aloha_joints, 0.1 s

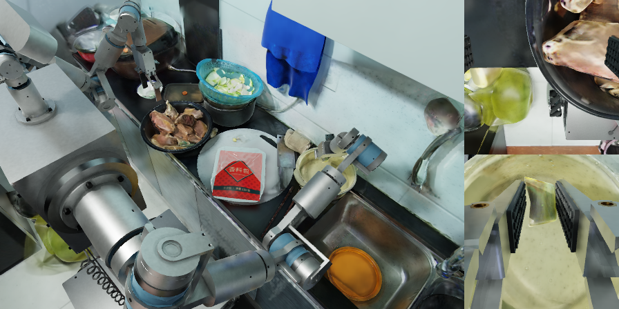R joints 153 -77 -99 -52 34 87 -48, 705 -255 109, 45 31 -84, 73 -66 15, 23. L joints -124 -80 110 -117 -31 142 -37, 413 403 145, 0 1 -100, -2 -100 -1, 92. Camera -21 -562 979, 43 47 -77, 74 -67 1
[-2.160, -1.389, 1.927, -2.034, -0.546, 2.475, -0.639, 0.99, 2.678, -1.348, -1.728, -0.905, 0.588, 1.511, -0.834, 0.25]

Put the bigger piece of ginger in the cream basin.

[-2.160, -1.389, 1.927, -2.034, -0.546, 2.475, -0.639, 0.99, 2.675, -1.351, -1.731, -0.897, 0.586, 1.497, -0.834, 0.20]
